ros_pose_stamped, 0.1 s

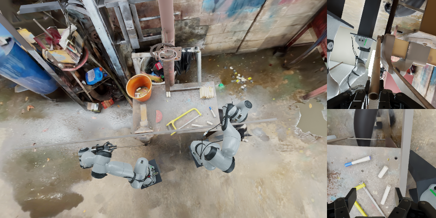R 211 -616 290, 7 19 -98, -97 25 -3, 70. L 316 504 153, -17 -98 -9, 96 -15 -24, 18. Camera 4 -6 1889, 29 -5 -96, -34 -94 -6
right_pose: {position: {x: 0.2109, y: -0.6157, z: 0.2904}, orientation: {x: -0.610, y: 0.786, z: 0.051, w: 0.087}}
right_gripper: {position: 0.0698}
left_pose: {position: {x: 0.3162, y: 0.5041, z: 0.1533}, orientation: {x: 0.505, y: 0.539, z: -0.564, w: 0.369}}
left_gripper: {position: 0.0179}

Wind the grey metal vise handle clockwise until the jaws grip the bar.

right_pose: {position: {x: 0.2109, y: -0.6156, z: 0.2904}, orientation: {x: -0.610, y: 0.786, z: 0.051, w: 0.087}}
right_gripper: {position: 0.0697}
left_pose: {position: {x: 0.3138, y: 0.5027, z: 0.1566}, orientation: {x: 0.508, y: 0.541, z: -0.564, w: 0.362}}
left_gripper: {position: 0.0002}
